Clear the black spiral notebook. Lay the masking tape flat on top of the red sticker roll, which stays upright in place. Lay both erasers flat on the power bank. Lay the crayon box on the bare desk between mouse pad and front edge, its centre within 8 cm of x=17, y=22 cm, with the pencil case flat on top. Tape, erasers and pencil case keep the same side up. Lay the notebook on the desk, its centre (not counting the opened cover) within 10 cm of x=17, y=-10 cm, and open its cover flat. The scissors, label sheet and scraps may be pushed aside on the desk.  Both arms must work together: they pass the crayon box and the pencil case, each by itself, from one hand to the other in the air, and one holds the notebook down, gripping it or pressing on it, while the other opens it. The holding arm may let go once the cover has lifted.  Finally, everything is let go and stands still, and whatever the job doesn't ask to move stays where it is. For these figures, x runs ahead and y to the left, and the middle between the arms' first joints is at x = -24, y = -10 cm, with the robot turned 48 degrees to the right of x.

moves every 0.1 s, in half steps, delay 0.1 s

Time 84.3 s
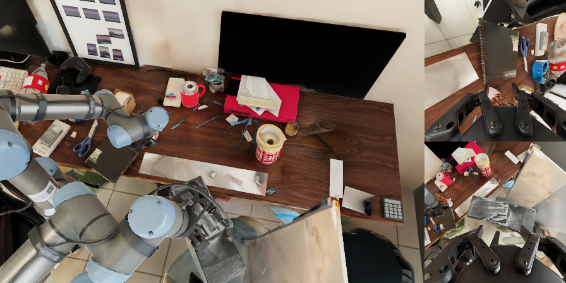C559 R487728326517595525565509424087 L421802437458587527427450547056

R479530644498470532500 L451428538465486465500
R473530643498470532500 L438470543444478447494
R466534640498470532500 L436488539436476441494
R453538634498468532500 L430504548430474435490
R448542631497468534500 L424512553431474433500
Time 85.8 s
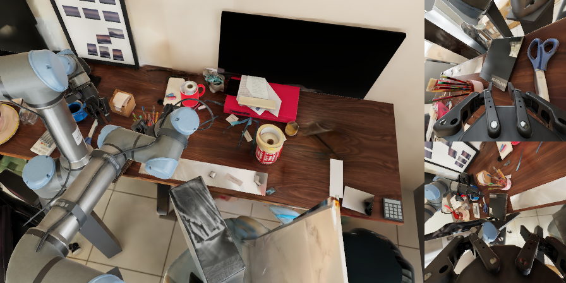C559 R440759405448581528571559461087 L389814460546567442421561509040

R388572568510496521500
R393580564512496522500
R412602554508498517500
R424614546503498509500
R455636528
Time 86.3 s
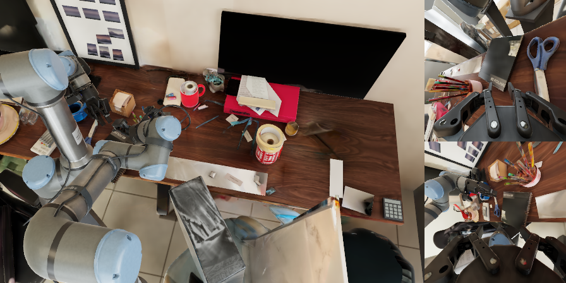C559 R417777420437570533562571468087 L389814460546567442421561508040

R473642516
R491640503
R494630501
R501598498
R501572498
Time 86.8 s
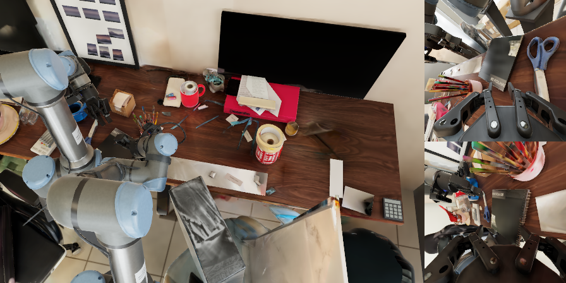C559 R412807423436569532562572469087 L389814460546567442421561508040

R500534500
R500516500
hold
hold
R499514504502504504500 L505518496
R499528509506506506500 L512536493
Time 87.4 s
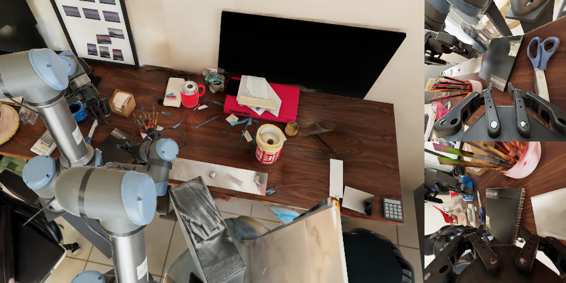C559 R412814423436569533562572469087 L389815460546567442421561508040

R497542512507510512500 L518548488499498497500
R496544514507510512500 L518548488
R494532513507510512500 L518532488
R492516512505508511500 L517516489
R489502510505508511500 L518502488
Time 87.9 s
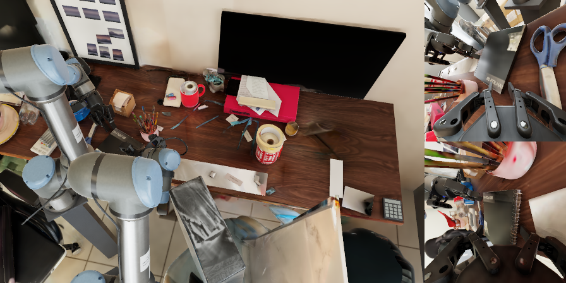C559 R411821426433562541554578469087 L392823458547566442422562508040

R488500511505508511500 L517500489
R493498507504504505500 L510500492
R496500502 L505500496
hold
hold
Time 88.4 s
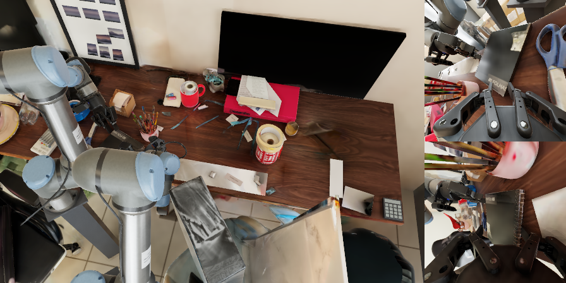C559 R410821427432558544549582469087 L395824457547566442422562508040

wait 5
L500496500
R499500502 L500494500
L501488498
L501486498
L504478498
L504472498
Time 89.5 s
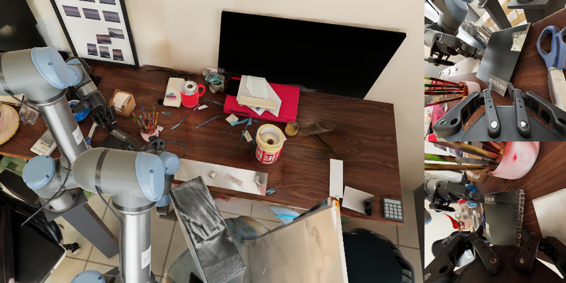C559 R410821428432558545549581469088 L395822456547567442422562508040

L505466496
L506462494
L509460494
L512456493
L513456492
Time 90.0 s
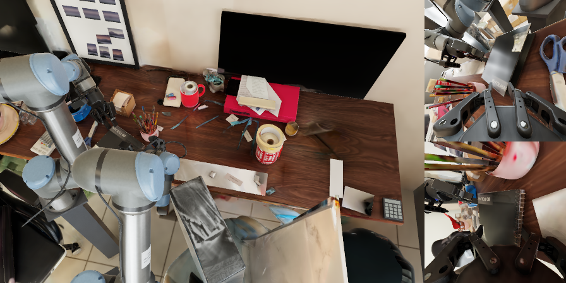C559 R410821428432558545549581469088 L396814456547567442422562508040

L514454490
L517458489
L517460489
L517466489
L514468490
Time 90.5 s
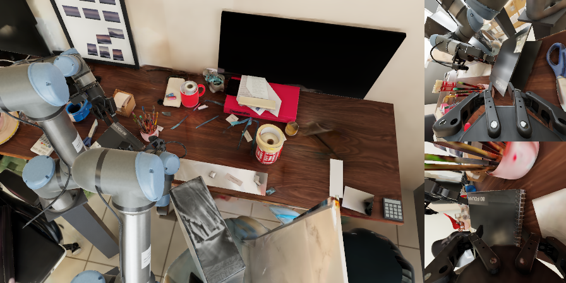C559 R410821428432558545549581469088 L399804454547567442422562508040

L512478493
L509484494
L504494498
L503496499
hold
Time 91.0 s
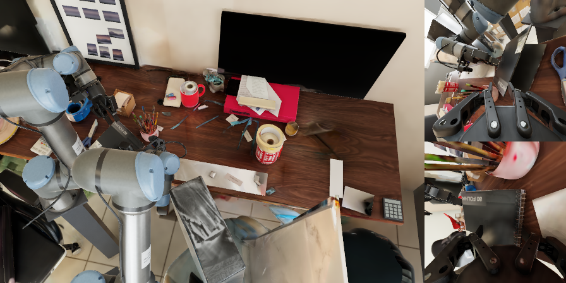C559 R410821428432558545549581469088 L401800453547566442422562508040

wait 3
R512492489494494491500 L492498504505506503500
R526482481489486481500 L486494507509510504500
R543450471484482470500 L483496508529528510500
R550428468482482469500 L488502507543542514500
R548394467484492473500 L497514498545544515500
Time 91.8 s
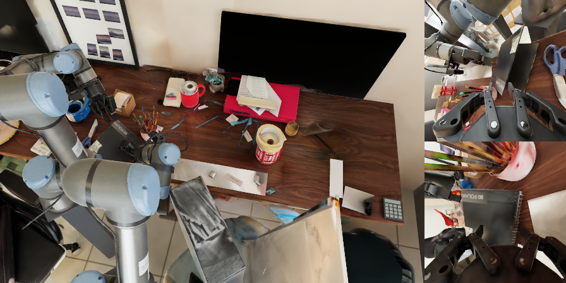C559 R414816424436569534561572468087 L399800453539574445421558522040

R542380473488498478500 L501522491534536513500
R538368475492504480500 L512524482521518509500
R538368475490502482500 L521520475513508509500
R545372467490504482500 L528496475511500517500
R552376460490504482500 L530476476517500525500
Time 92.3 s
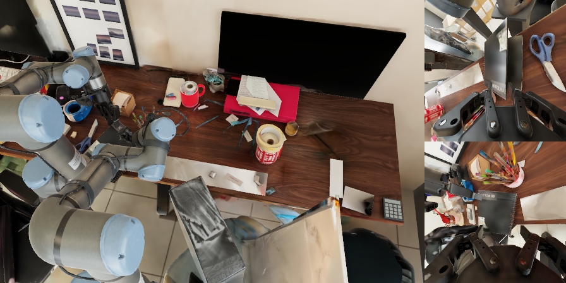C559 R423788418449582527573558463087 L401804450521587456423542548040

R566386447491508485500 L528466480519500529500
R573394440492512487500 L526470481520500528500
R582408429494516491500 L526474481520500528500
R587418423496518492500 L528472480522500529500
R591426419496516495500 L531472475523500527500
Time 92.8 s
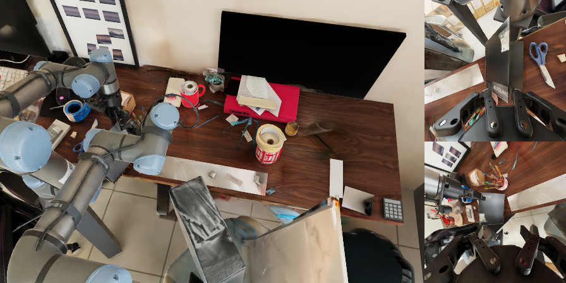C559 R438763406460588525575547453087 L407798445501595470417518553040

R593428417494516494500 L536472471521500526500
R593428417494516494500 L547472464516500515500
R591428416494518494500 L555470457509500504500
R593428417496516495500 L563474448505500496500
R593428417496516495500 L568478444505500496500
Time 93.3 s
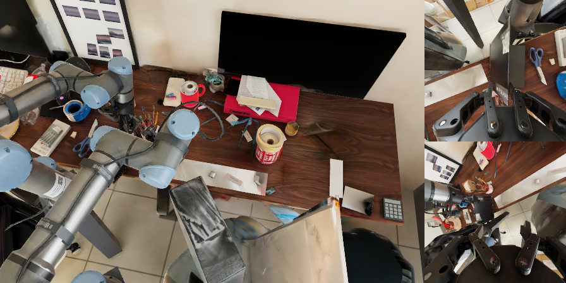C559 R459746387467591527570542442087 L417792436489598481416500554040

R587434423496514495500 L577490441507500497500
R578440429496514495500 L581496438507500497500
R557456446496510495500 L586514434508500496500
R544470459497508498500 L585526432508500496500
R520488480 L581548431508500496500
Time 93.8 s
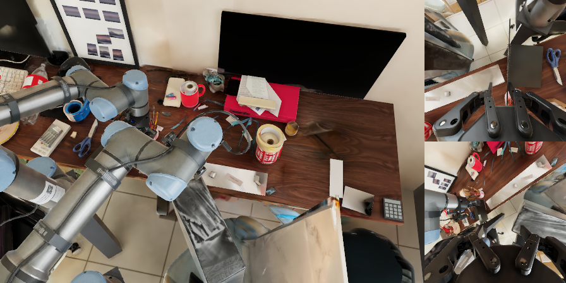C559 R476732372474592528565538435087 L434791422491599486416500553040

R511496490 L574560431505500496500
L562576438505500496500
L556584444506500494500
L541588453508500496500
L532586461507500497500
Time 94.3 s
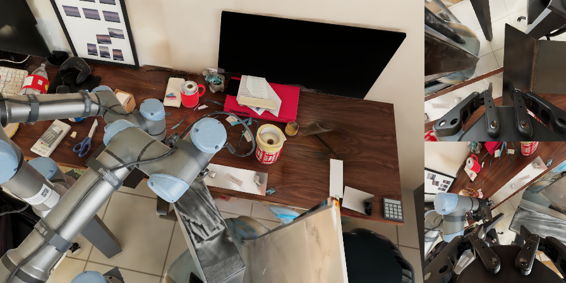C559 R478731370474593527565538434087 L449804408495599491416501553040

L518576473
L513568480504500498500
L503550488
L501540491
L501530496
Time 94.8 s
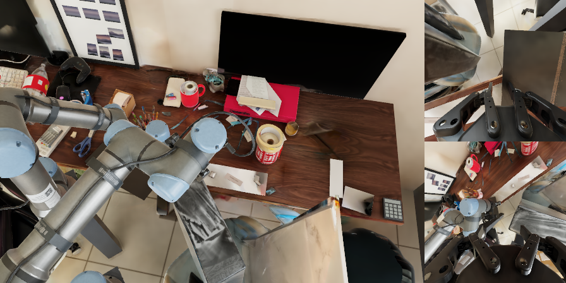C559 R478731370474593527564538434087 L453822402497600494416501553040

L501528496503500499500
L501516498
L500508500
hold
hold
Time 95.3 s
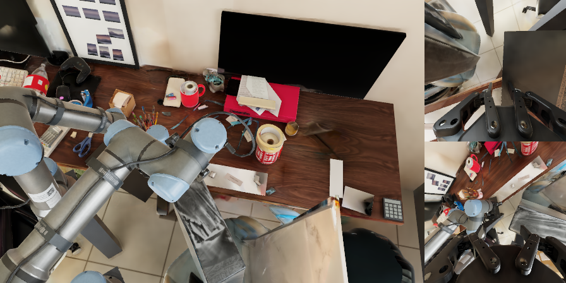C559 R478731370474593527564538433087 L453826401498600495415500553040

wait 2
L500484500
L499466502
L493434503500500500518
L488416504500500500518
L481398507500500500538
L478392507501500498525
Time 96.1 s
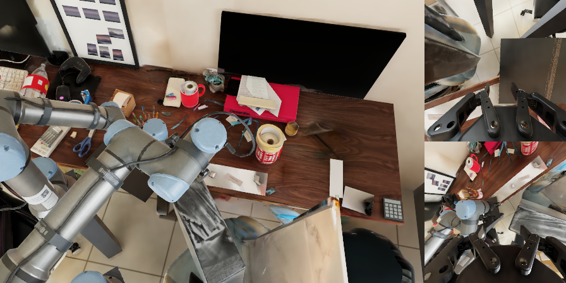C559 R478731370474593527564538433087 L451814401497600495416500554056

L481408507501500498530
L488430504501500498517
L493466503500500500509
L499484502
hold
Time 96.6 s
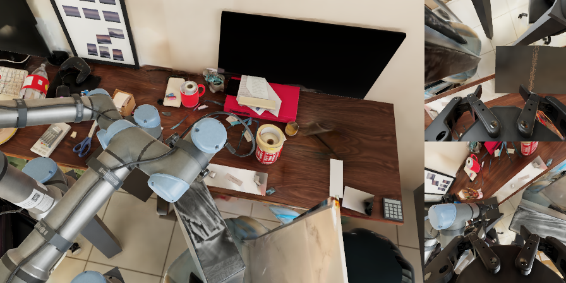C559 R478731370474593527564538433087 L448799402498600496416500554088

hold
hold
hold
hold
hold
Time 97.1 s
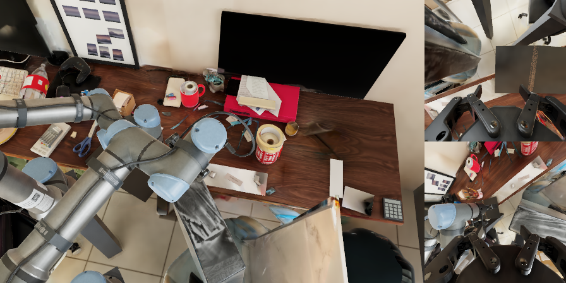C559 R478731370474593527564538433087 L448798402498600496416500554088

hold
hold
hold
hold
hold
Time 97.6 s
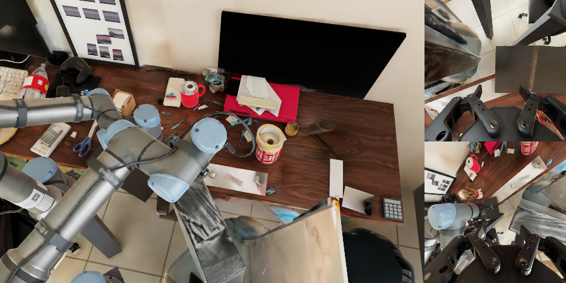C559 R478731370474593527564538433087 L448798402498600496416500554088

hold
hold
hold
hold
hold
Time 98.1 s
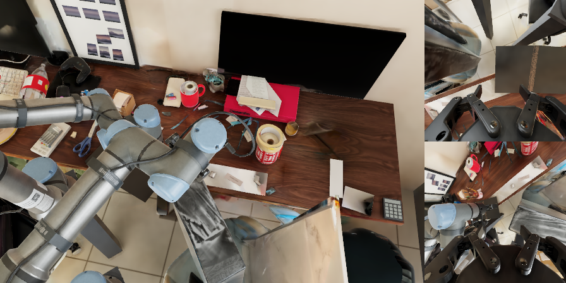C559 R478731370474593527564538433087 L448798402498600496416500553088

done
